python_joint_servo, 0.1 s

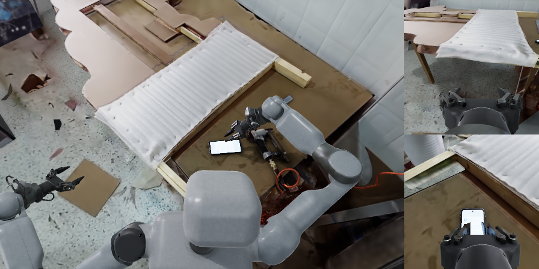R joints 50 39 -88 84 54 -14 -68, 507 -117 95, -6 57 -82, 99 12 1, 27. L joints 126 -37 -112 -94 -39 23 74, 298 565 131, 70 -41 -58, -51 -86 0, 89. Camera -89 5 1184, 49 0 -87, 2 -100 1
right.servo_j([0.866, 0.689, -1.528, 1.474, 0.945, -0.244, -1.181])
right.gripper.move(0.027)
left.servo_j([2.196, -0.644, -1.950, -1.645, -0.679, 0.408, 1.298])
left.gripper.move(0.089)

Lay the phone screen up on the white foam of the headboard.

right.servo_j([0.850, 0.674, -1.542, 1.462, 0.931, -0.225, -1.186])
right.gripper.move(0.068)
